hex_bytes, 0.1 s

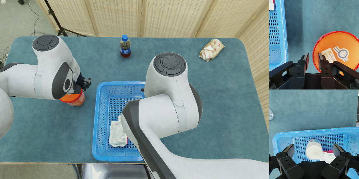R 80 633 185, 1 100 0, -6 0 -100, 85. L -235 699 288, 0 100 0, -100 0 -2, 22. Camera 838, 1 93 38, 100 -1 0

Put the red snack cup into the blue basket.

93680D762800800800011803802804800800800FE9
